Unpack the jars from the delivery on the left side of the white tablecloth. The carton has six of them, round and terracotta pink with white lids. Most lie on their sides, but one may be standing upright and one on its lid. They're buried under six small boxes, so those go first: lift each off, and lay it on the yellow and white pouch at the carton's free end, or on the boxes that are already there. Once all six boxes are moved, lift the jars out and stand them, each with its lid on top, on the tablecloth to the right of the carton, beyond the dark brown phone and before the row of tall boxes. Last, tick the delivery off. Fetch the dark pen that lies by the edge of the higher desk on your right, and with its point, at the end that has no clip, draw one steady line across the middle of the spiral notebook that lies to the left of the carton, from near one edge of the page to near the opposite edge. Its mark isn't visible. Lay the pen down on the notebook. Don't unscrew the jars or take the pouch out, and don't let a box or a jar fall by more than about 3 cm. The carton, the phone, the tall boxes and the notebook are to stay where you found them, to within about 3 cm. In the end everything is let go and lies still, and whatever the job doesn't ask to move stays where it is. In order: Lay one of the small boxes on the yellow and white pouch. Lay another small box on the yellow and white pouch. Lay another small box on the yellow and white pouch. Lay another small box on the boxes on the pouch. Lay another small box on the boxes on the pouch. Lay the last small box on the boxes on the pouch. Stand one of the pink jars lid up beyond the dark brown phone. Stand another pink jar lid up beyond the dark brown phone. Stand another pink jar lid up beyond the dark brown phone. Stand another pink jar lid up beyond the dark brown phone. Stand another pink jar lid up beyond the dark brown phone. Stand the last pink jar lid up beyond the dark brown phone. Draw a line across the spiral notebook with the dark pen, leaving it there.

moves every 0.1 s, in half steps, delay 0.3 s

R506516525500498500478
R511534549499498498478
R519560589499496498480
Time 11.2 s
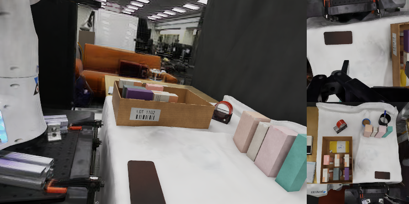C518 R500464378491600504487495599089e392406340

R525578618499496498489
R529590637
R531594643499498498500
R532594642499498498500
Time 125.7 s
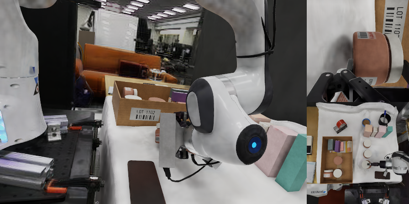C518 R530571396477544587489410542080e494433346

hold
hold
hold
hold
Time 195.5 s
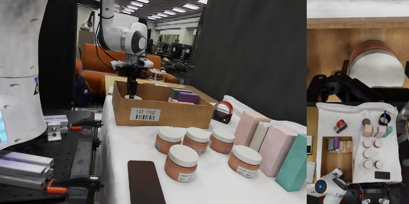C518 R486571462501600499476501597089e456418396

R504512500500496504500
R503512501
R503510501
R501510502
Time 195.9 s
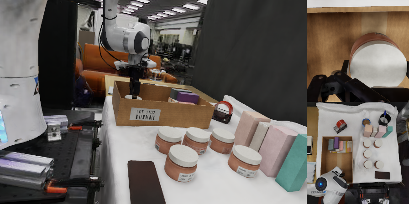C518 R489571463501600499476501597089e457418396

R499508503
R497504502
hold
hold
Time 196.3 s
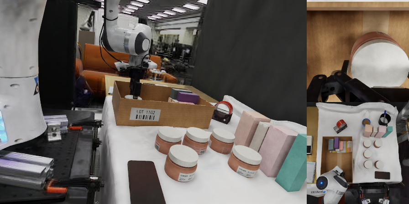C518 R490572463500600499474501597089e458419396

hold
hold
hold
hold
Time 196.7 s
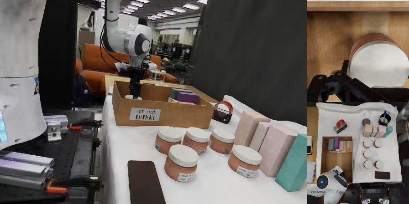C518 R489573463499600499474500597089e459419396

R502498499501500497460
R502498499501500497460
R502498499501500497460
R502498499499500498460
R502498499499500498460
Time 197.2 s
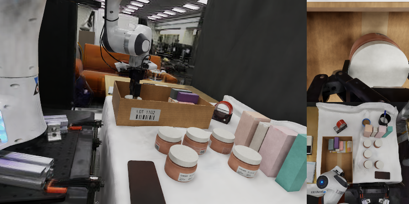C518 R489573463499600500474500597085e459419396

R502498499499500498460
hold
hold
hold
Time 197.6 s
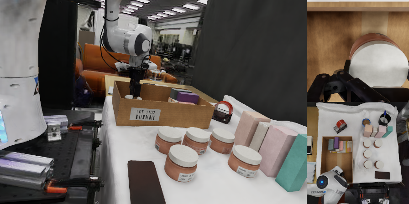C518 R489573463499600500474500597084e459419396

hold
hold
hold
hold
hold
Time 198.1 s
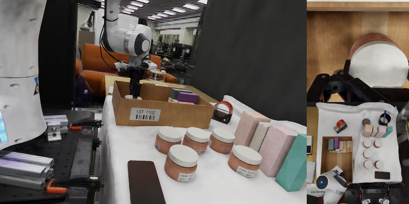C518 R489573463499600499474500597084e458419396

R497468495
R494436490
R493386488
R488346488
R497326469
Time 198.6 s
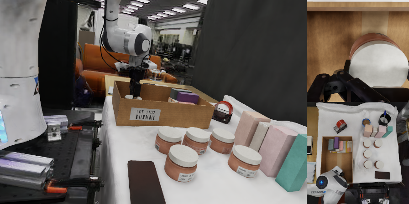C518 R489572463500600499474501597084e458418395

R511322449
R543368409
R568414381503496505490
R586462364503496505490
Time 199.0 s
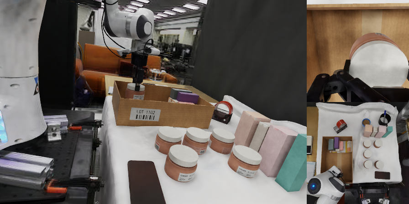C518 R491553463501600498476502597084e451410386

R594490361503496505490
R596502365503496505490
R596504374505496504490
R598502380507496503490
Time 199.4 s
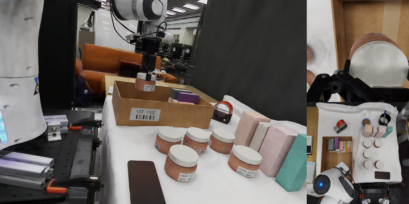C518 R503539446501600497476503597084e445403373

R603500384507496500490
R604500386509496499490
R606500386509494499490
R609502387509494499490
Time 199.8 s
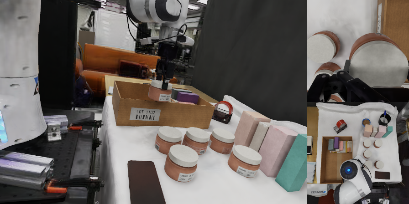C518 R517541427499600496476504597084e448402368

R613506389507496500490
R620508392506496499490
R624512392506496499490
R627516393507494500490
